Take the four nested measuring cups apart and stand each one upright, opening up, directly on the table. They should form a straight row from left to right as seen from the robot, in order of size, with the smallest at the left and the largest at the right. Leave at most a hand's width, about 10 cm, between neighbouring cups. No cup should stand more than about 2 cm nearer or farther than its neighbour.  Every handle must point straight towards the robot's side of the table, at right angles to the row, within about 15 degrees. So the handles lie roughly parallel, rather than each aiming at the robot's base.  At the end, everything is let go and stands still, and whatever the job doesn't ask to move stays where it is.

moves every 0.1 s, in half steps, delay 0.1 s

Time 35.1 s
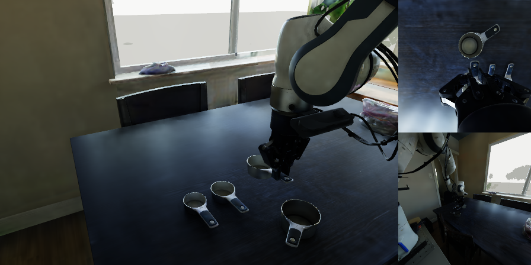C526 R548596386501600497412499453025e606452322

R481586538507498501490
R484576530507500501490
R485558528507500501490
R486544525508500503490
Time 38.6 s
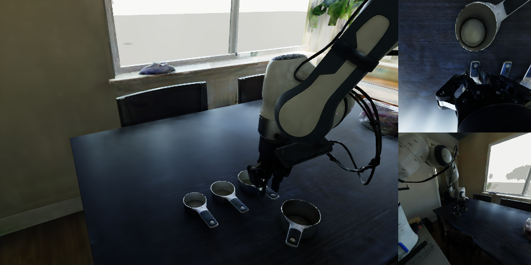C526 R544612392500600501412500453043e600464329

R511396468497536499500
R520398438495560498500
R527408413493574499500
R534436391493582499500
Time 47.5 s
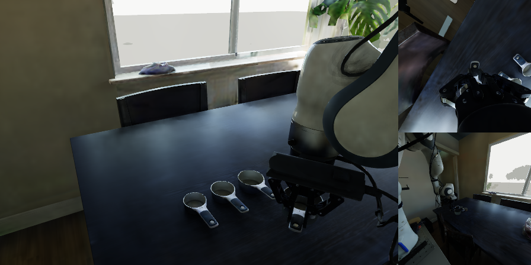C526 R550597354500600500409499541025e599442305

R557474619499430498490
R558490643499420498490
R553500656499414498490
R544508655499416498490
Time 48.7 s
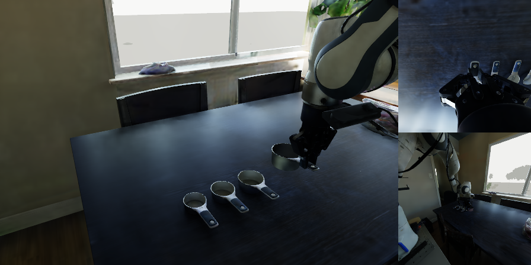C526 R570599399501600499410500456025e612452325

R488572529503492501490
R489558531503492503490
R491546530505494502490
R492538529505494502490
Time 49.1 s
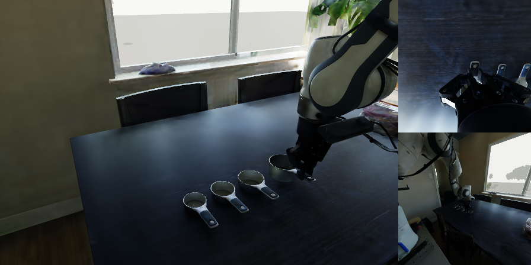C526 R570606399501600498411500455025e610458329

R493534526505494502490
R495528526504494500490
R495524526504494500490
R495520526504494500490
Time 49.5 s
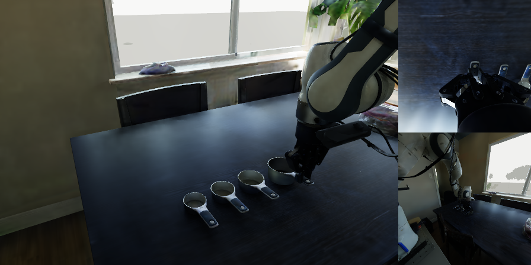C526 R569608399501600497411499455025e610459330

R497516525504494500490
R496516523504494500490
R496516523504494500490
R498516520504496500490
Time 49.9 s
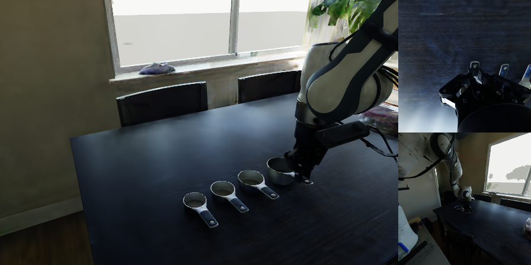C526 R569609400501600498411500454025e610460331

R500514515
R501508508
R502504504
hold
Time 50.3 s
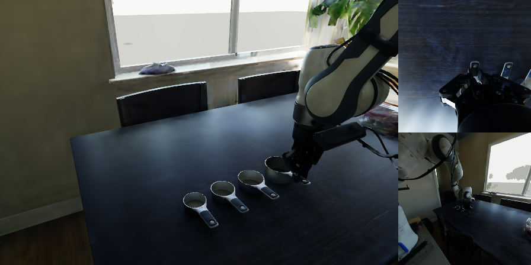C526 R569610403501600500412501453025e609462332

R501502497
R500502496
R500502496
R500502496500500500518
R500502496500500500518
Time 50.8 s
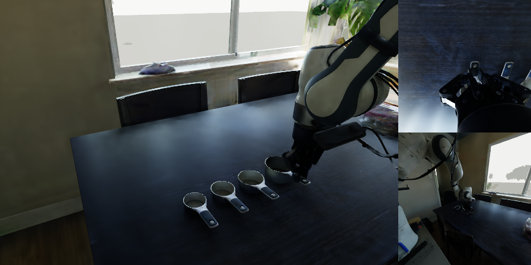C526 R569610403501600500412501453025e609462332

R500502496500500500518
R501500497500500500511
R500494500
R500490500
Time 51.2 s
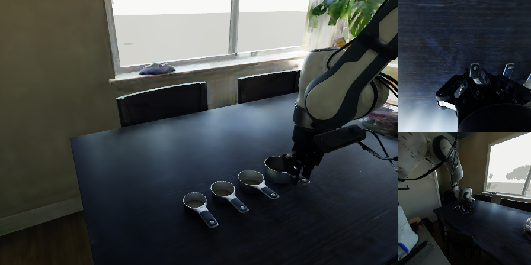C526 R569612402501600500412500452043e609463332

R500490500
R500490500
R500490500
R500492500
R501494497
R501496497
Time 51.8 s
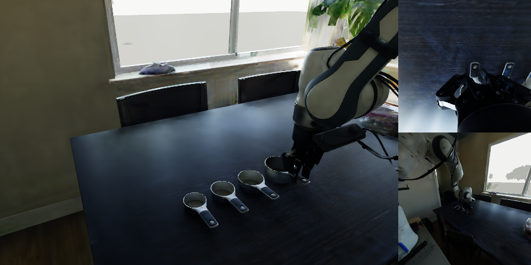C526 R569611403500600500412500452043e609462332

R502476495
R502456495
R496420495498500501540
R493390492497500499540
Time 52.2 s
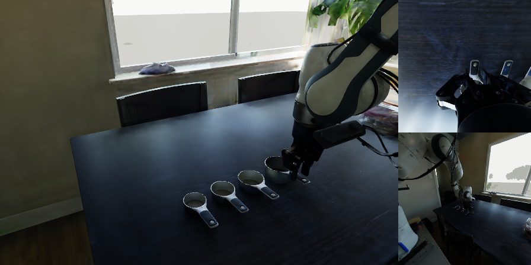C526 R568607404500600502412501452045e610459330

R483372494496500500540
R476366495496502500534
R472382494494502500526
R471402492494502500517
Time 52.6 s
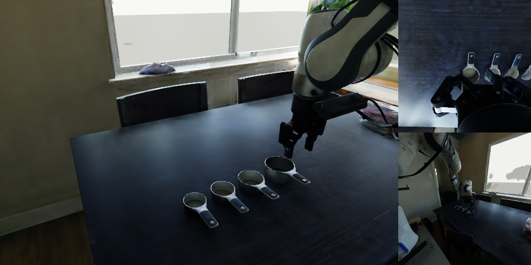C526 R566590406501600502413502452075e612452325

R475432493494502502508
R476454495494504502500
R483478494494504502500
R486492493494504502500
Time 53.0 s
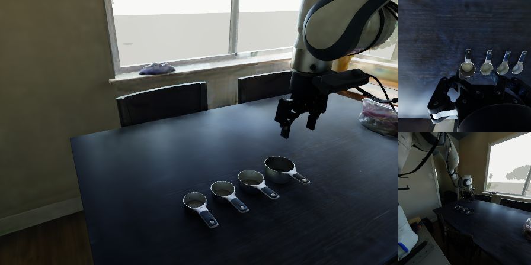C526 R563578406501600503413502451088e613447320

R488500492494504502500
R488502492494504502500
R488502492494504502500
R488502492494504502500
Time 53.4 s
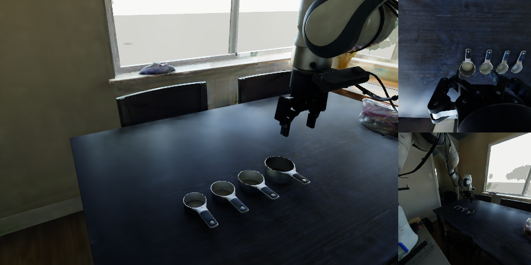C526 R563578406501600503412502452088e613447320

R489502494494502502500
R490502497
R494502502
R497504503
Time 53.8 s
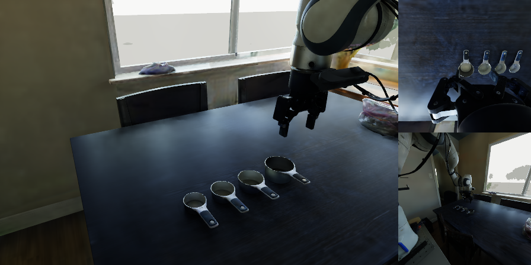C526 R562578405500600500412500453088e613447320

R500506504
R500506504
R500506504
R502504504
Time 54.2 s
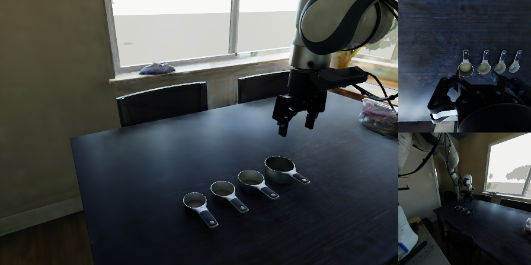C526 R561578405500600500412500453088e613447320

hold
hold
hold
hold
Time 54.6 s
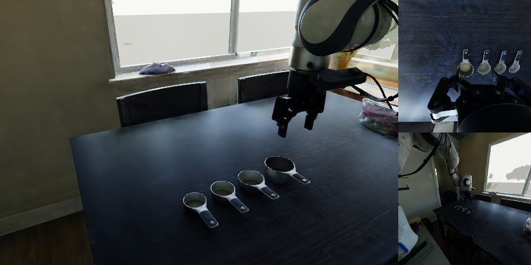C526 R561578405500600500412500453088e613447320

hold
hold
hold
hold
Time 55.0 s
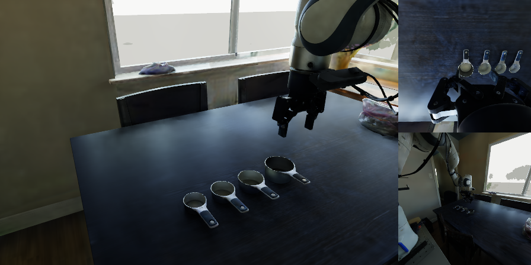C526 R561578406500600500412500453088e613447320

hold
hold
hold
hold
